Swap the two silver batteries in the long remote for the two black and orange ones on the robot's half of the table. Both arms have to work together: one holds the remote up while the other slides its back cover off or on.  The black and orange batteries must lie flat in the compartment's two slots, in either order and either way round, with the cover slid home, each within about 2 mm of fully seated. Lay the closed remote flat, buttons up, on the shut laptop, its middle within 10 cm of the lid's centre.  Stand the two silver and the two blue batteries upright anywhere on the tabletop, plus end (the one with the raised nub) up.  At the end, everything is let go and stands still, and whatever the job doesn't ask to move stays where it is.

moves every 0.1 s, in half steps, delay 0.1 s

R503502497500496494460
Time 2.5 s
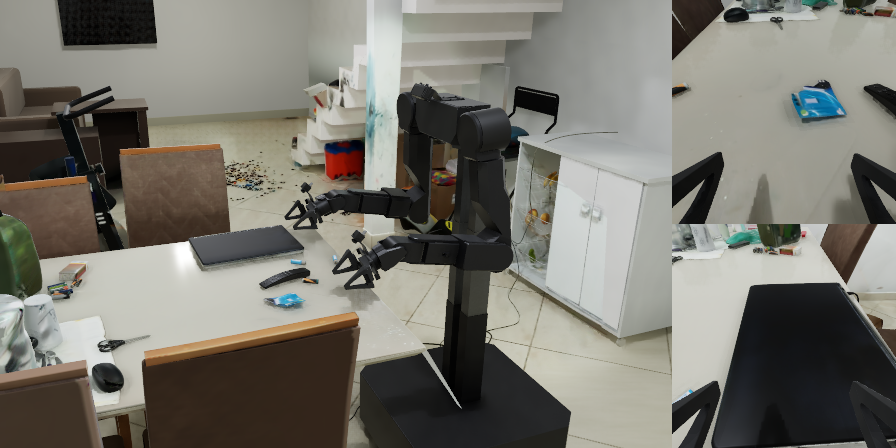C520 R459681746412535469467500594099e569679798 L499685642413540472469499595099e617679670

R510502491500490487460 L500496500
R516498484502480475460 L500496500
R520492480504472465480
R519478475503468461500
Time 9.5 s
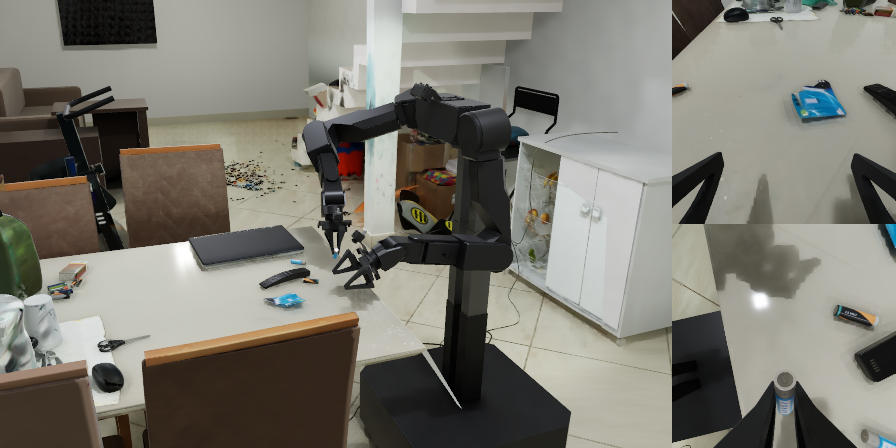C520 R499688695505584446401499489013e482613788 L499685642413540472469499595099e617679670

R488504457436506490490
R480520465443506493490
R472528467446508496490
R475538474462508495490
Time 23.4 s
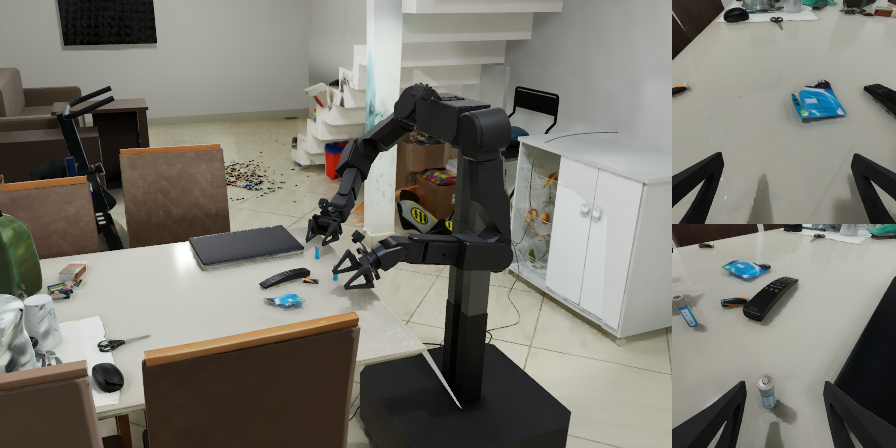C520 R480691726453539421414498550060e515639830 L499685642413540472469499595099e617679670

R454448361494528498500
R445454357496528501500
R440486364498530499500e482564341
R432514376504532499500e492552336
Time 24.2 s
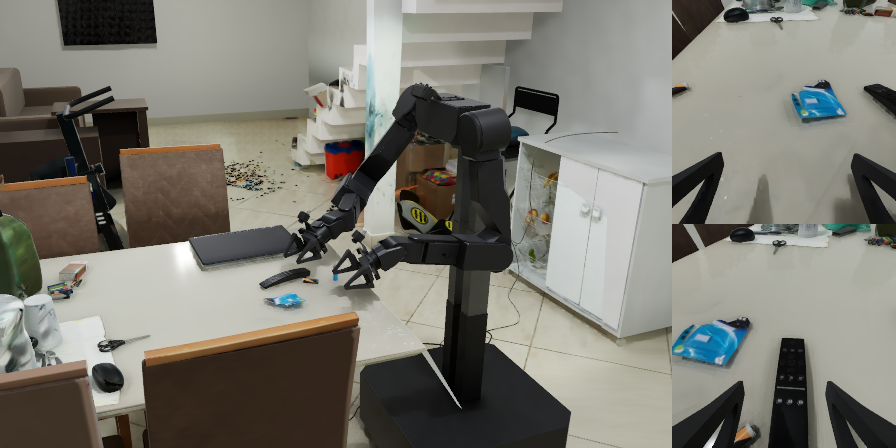C520 R463687681429541443437501578062e509658782 L499685642413540472469499595099e617679670

R488532504504504499500
R494524506
R501514503
R504510501
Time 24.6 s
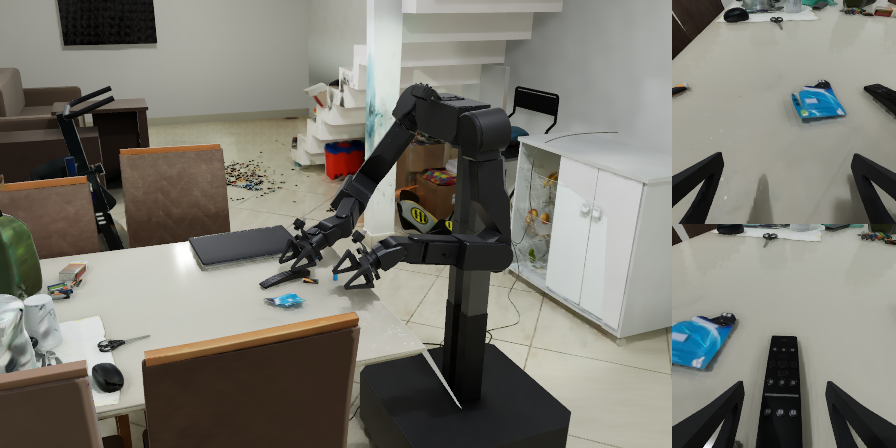C520 R460691681427542446440499580062e509659779 L499685642413540472469499595099e617679670

R504510501
R504510501
R504510501
R504508501
R504506501
R503506503
R503506503
R504506501
R504506501
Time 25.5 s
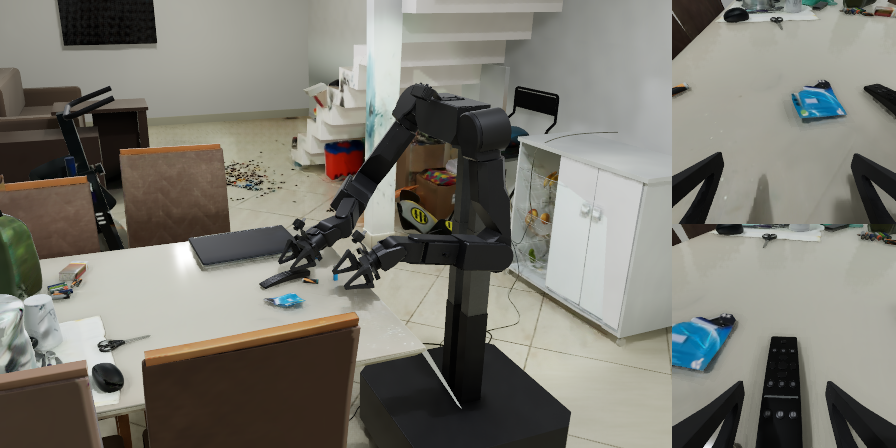C520 R460692681427542446440499580062e510659779 L499685642413540472469499595099e617679670

R502504501
hold
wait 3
R501506498
R499510496500504500500
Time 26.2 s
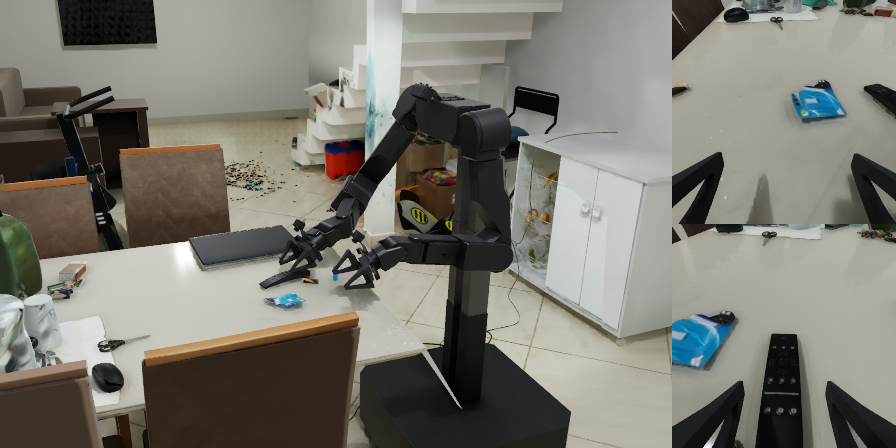C520 R460692681427542446440499580062e510659779 L499685642413540472469499595099e617679670

R499520496
R502524494
R497528501501504498500
R497526503
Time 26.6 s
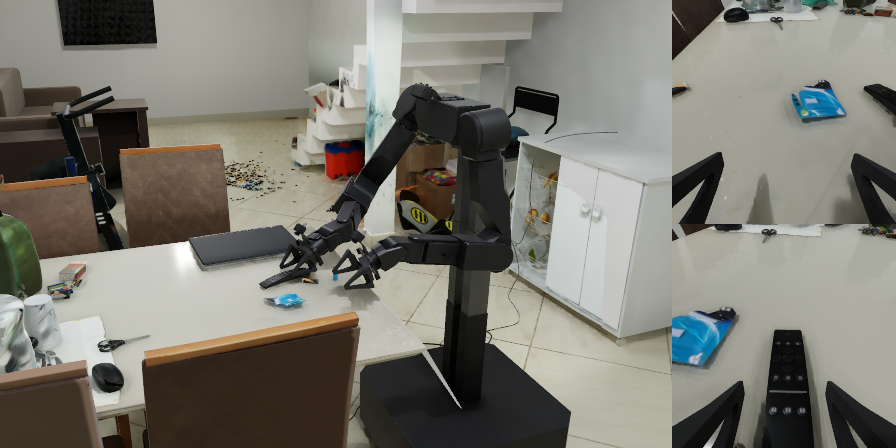C520 R460696680426542447441500581062e511660777 L499685642413540472469499595099e617679670

R498518499
R500512500
R497504501
hold
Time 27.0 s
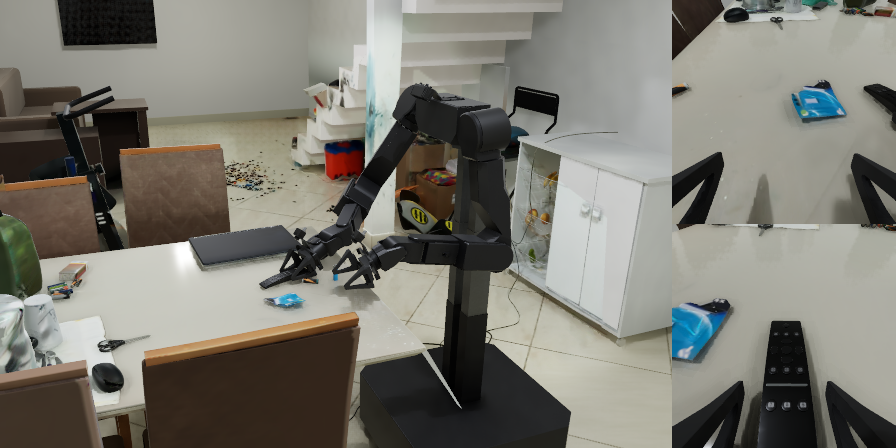C520 R460699680426542448442500582062e513661776 L499685642413540472469499595099e617679670

hold
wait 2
R499502502500500500460 L499496502500508500460
R499502502500500500460 L498492506500516500460
R500494500500500500460 L497480501497532501473
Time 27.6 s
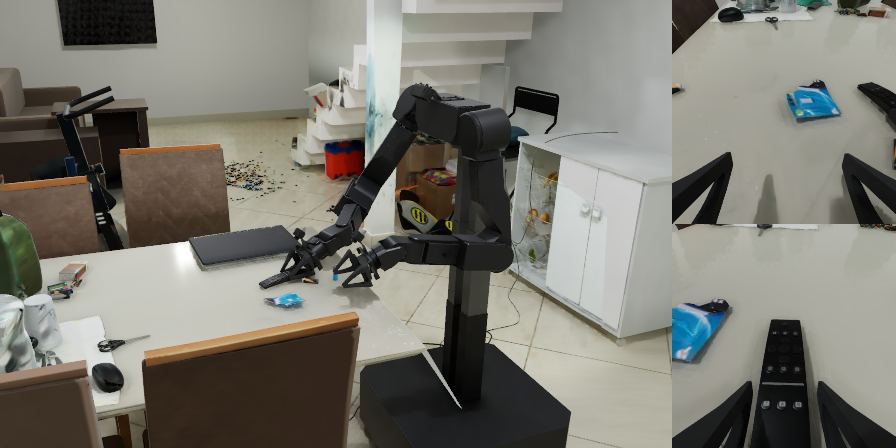C520 R460699680426542448442500582042e513661776 L499684643411540476473498596075e617678667

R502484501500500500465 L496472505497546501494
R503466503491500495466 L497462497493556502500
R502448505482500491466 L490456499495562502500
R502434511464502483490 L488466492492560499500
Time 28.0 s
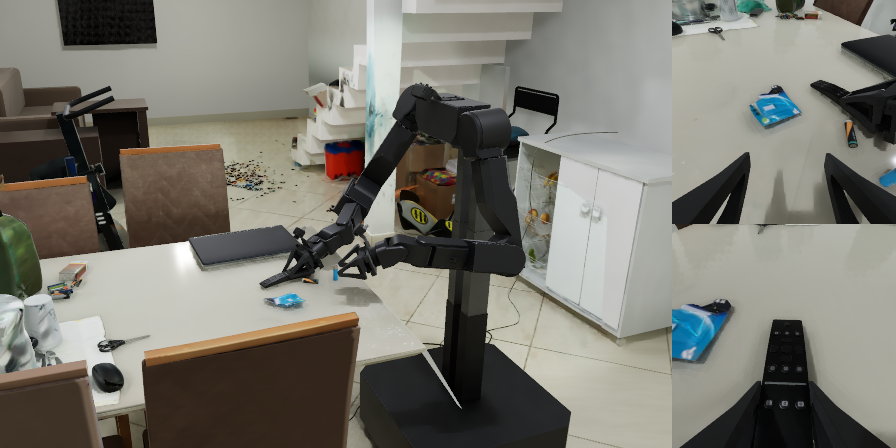C520 R461697680427544447443504582035e513662777 L499678648408537511511497599057e619673650

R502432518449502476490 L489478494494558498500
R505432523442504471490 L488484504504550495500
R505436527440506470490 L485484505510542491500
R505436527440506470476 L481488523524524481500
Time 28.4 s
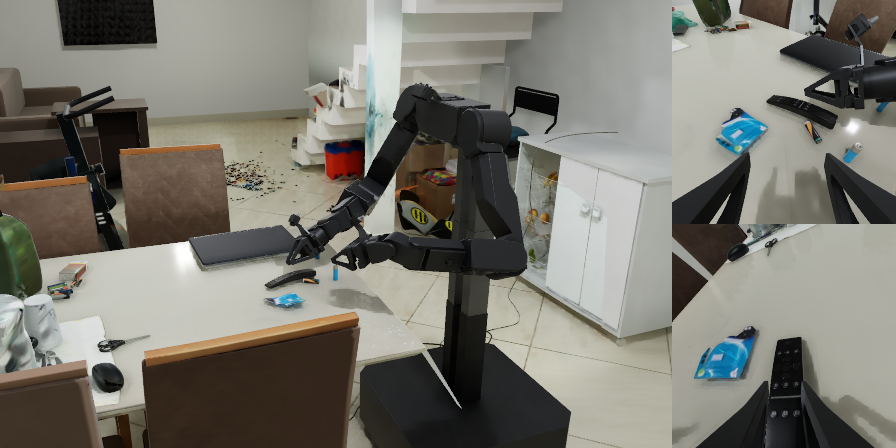C520 R463688682436538434450544574014e519665785 L498670651420535548550495586057e612662629

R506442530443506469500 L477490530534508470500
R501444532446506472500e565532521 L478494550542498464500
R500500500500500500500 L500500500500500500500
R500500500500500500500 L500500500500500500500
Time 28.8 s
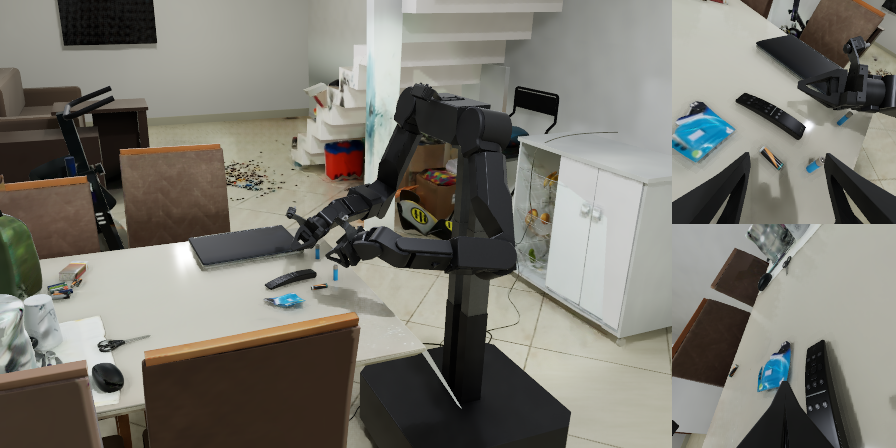C520 R464681687439527425464575556000e529670791 L495667656429536560552470580057e605660625

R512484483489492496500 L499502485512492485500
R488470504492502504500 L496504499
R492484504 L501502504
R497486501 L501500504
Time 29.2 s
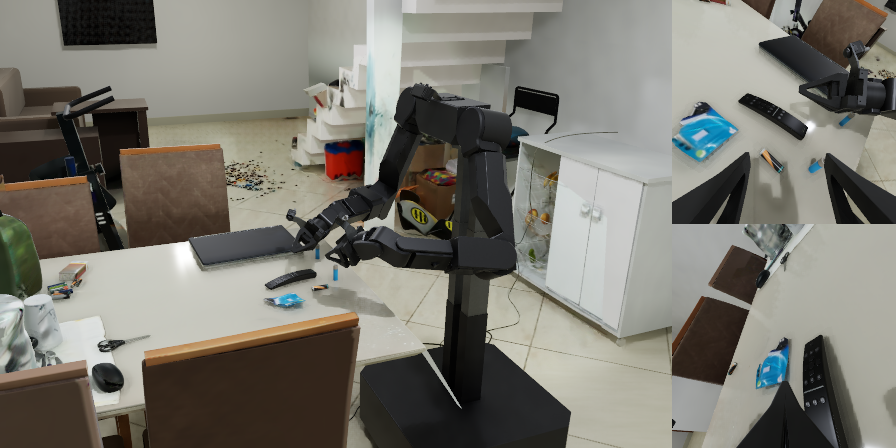C520 R465681686442527424465577554000e530671790 L495667654429538559549467581057e605660625

R498486499 L501500504
R497488497506500508540
R498492495512500513540
R500496487527498520540
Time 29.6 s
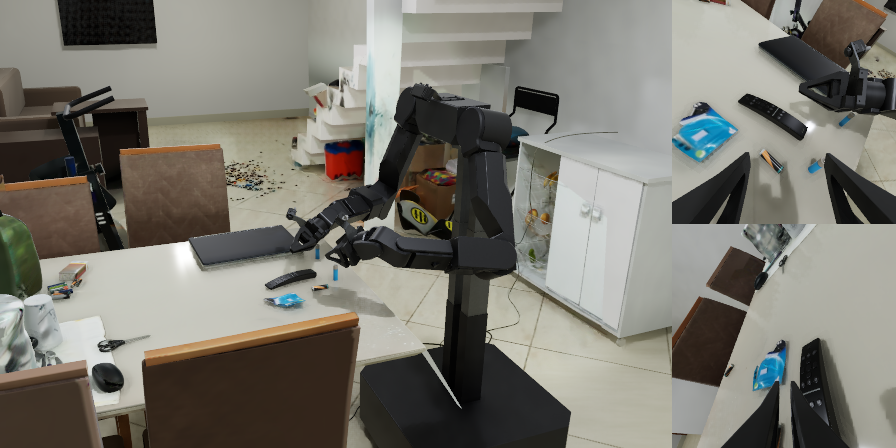C520 R465682687440528425464574557018e529671790 L495667654429538559549467581057e605660625

R500496481537498526534
R496486469547496536521
R495488466556496541510
R500496464554494538500
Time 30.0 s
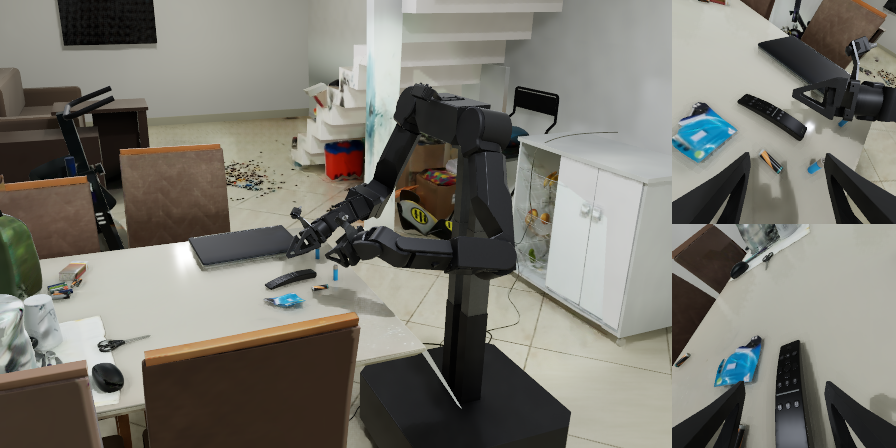C520 R464684685432538437454545577061e523668786 L495667655429537559549467580057e605660625

R500504464549494534500
R499516472541496527500
R497522478534496523500e481484459
R494522487521498514500e495496473
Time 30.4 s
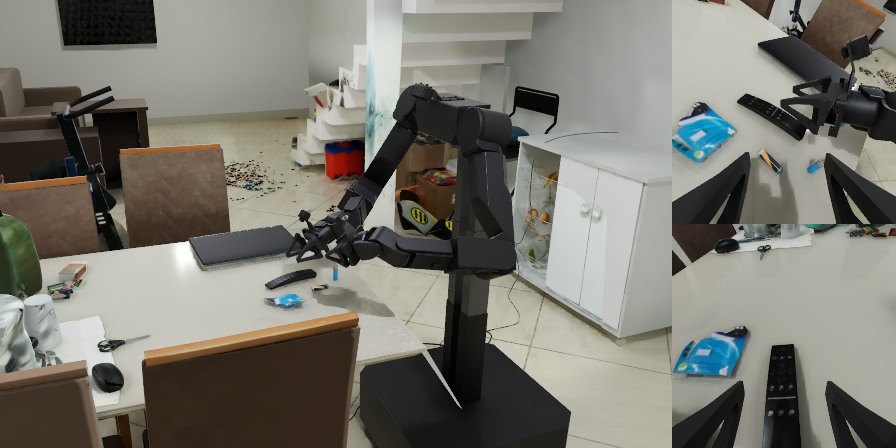C520 R465686681425540448446507584062e515663778 L495667655429537559549467580058e605660625

R493524491509500503500
R493518495
R498514495
R500506494
